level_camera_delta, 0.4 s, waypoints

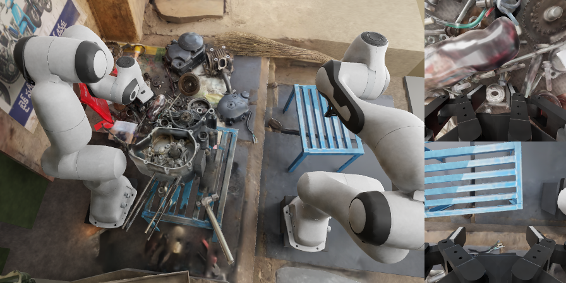R 439 901 571, -1 100 0, -10 0 -100, 85. L -309 1200 733, 0 100 0, -69 0 -73, 31. Camera 1219, 2 91 42, 100 -2 0

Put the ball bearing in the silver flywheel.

L499496499500500500506
